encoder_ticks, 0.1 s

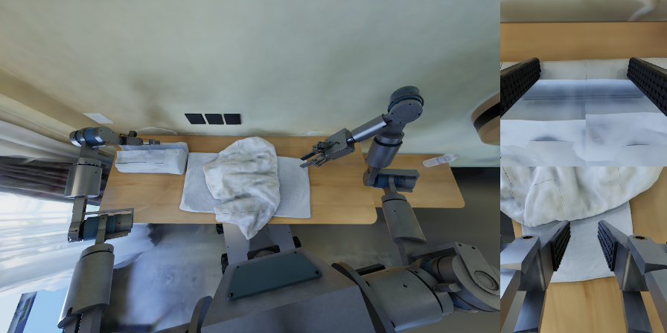R joints 156 -62 -100 -88 75 135 -22, 403 -270 238, 2 42 -91, 90 -41 -17, 32. L joints -149 -70 125 -41 -43 68 8, 749 509 93, 40 -9 -91, -23 -97 0, 92. Camera 246 20 874, 28 -6 -96, -21 -98 0
3820,1342,913,1049,2906,3583,1803,32,351,1256,3466,1576,1560,2827,2143,92

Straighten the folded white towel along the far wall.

3820,1342,913,1049,2906,3583,1803,32,356,1256,3464,1571,1565,2826,2141,93
